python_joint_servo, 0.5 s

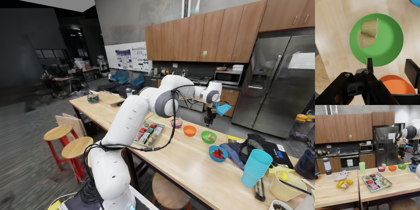R joints -20 36 -4 -76 1 114 -94, 672 -296 163, 0 -4 -100, -94 35 -1, 49. Camera -127 -335 701, 75 49 -44, 52 -85 -5
arm.servo_j([-0.354, 0.631, -0.071, -1.328, 0.017, 1.995, -1.637])
arm.gripper.move(0.049)

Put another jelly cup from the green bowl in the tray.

arm.servo_j([-0.386, 0.701, -0.046, -1.238, 0.047, 1.958, -1.698])
